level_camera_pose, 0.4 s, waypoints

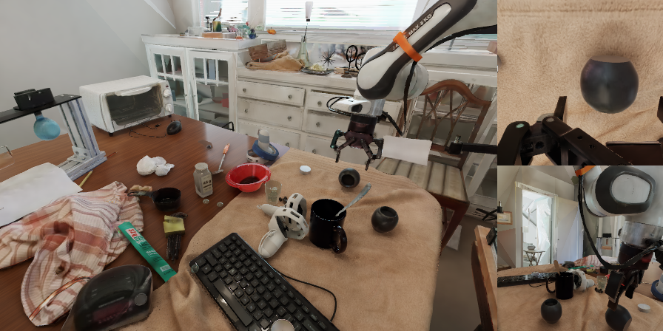R 327 426 711, -11 98 -17, 86 1 -51, 87. Camera 503, 0 51 86, 100 0 0
R582606428489598483586501449087

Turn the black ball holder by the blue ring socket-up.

R580604423518594527585499447088
